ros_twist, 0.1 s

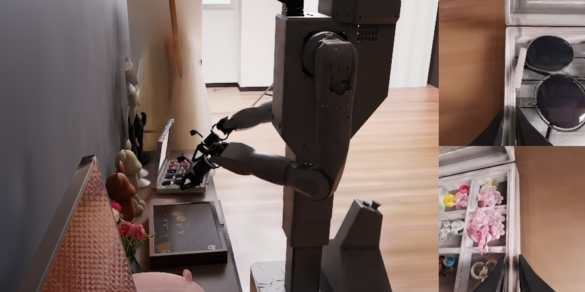R 427 -403 30, 70 9 -71, -16 -95 -28, 14. L 492 -93 36, 68 -11 -72, -17 -99 0, 11. Camera 541 1799 900, -10 -93 -34, -99 10 0

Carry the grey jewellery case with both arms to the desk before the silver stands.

right_twist: {linear: {x: -0.001, y: -0.007, z: -0.002}, angular: {x: 0.00, y: 0.00, z: 0.00}}
right_gripper: {position: 0.000}
left_twist: {linear: {x: 0.000, y: 0.000, z: 0.000}, angular: {x: 0.00, y: 0.00, z: 0.00}}
left_gripper: {position: 0.000}
